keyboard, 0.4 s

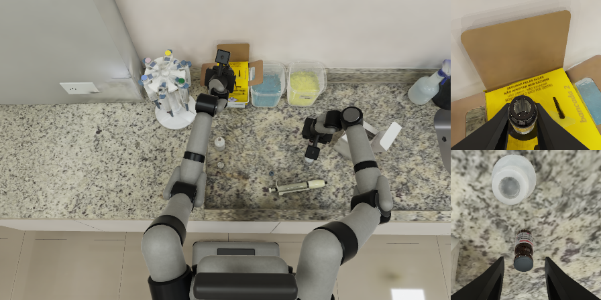R 306 1183 482, 3 100 5, -95 1 31, 39. L -9 1048 689, 27 50 82, 95 0 -31, 25. Camera 1242, -1 94 35, 100 1 0

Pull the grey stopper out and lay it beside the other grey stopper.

R> r12 w1 j1 x27 L> a2 f7 s1 z23
